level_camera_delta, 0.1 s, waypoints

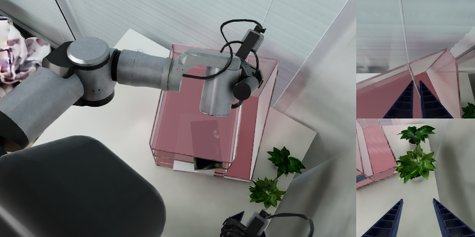R 210 989 64, 42 67 61, 82 0 -57, 57. L 191 818 455, 40 72 56, 84 -4 -54, 14. Camera 1068, 0 94 35, 100 0 0

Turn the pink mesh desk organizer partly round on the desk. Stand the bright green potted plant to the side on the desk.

R499501500500500500501 L500497503501500500531
